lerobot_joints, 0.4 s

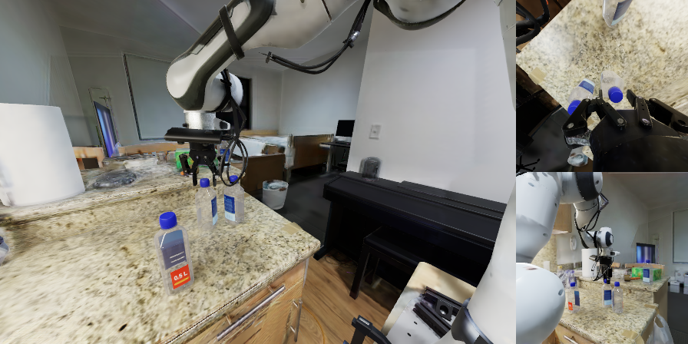R joints 7 20 13 -102 -4 121 56, 611 206 167, 0 0 -100, 57 82 0, 60. Camera 98 362 363, 77 -56 -29, -58 -81 2
{"j1.pos": 6.7, "j2.pos": 19.8, "j3.pos": 12.9, "j4.pos": -101.8, "j5.pos": -4.2, "j6.pos": 121.5, "j7.pos": 56.5, "grip.pos": 68}

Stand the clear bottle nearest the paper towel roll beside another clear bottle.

{"j1.pos": 6.9, "j2.pos": 19.8, "j3.pos": 12.7, "j4.pos": -101.8, "j5.pos": -4.2, "j6.pos": 121.5, "j7.pos": 56.5, "grip.pos": 23}
